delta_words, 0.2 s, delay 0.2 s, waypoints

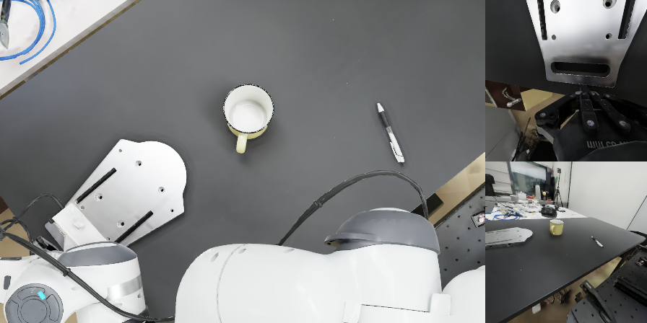R -343 965 -46, -24 96 14, 62 27 -74, 0. Camera 989, 0 99 15, 100 0 0

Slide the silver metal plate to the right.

R right 32 up 5 away 26 tipnear 3 tipright 5 close 1
